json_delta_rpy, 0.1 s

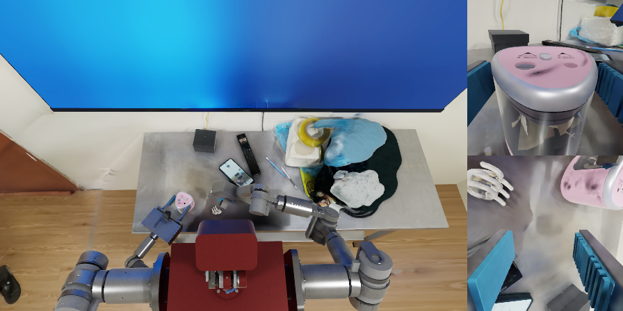R 357 48 107, 17 56 -81, 21 78 58, 44. L 339 200 79, 81 -58 -7, -58 -81 6, 72. Camera -36 -6 1311, 44 -2 -90, -2 -100 1

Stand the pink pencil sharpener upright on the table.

{"right": {"grip": 0.61}, "left": {"position": {"x": -0.5, "y": -0.3, "z": 0.6}, "rotation": {"roll": -0.1, "pitch": 0.1, "yaw": 0.3}, "grip": 0.42}}
